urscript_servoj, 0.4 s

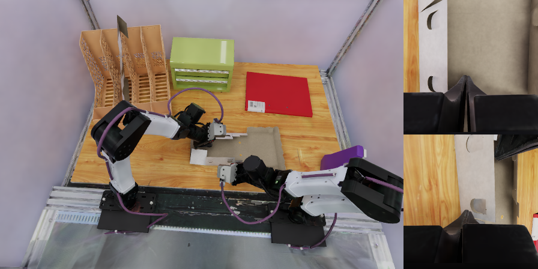R joints 64 70 9 24 8 -44, 168 -76 35, 48 66 -58, 79 -2 62, 0. L joints -38 103 47 3 32 39, 260 15 20, 8 -73 -68, -100 -7 -4, 0. Camera -197 22 895, 50 3 -87, 7 -100 0
servoj([1.1187, 1.2155, 0.1646, 0.4219, 0.1426, -0.7594]) # right
rq_move(255) # right
servoj([-0.6567, 1.7948, 0.8229, 0.0489, 0.5551, 0.6721]) # left
rq_move(255) # left

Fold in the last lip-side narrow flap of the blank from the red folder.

servoj([0.6866, 1.4183, 0.3740, 0.2863, -0.5322, -0.8255]) # right
servoj([-0.6600, 1.8010, 0.8181, 0.0085, 0.5469, 0.6614]) # left
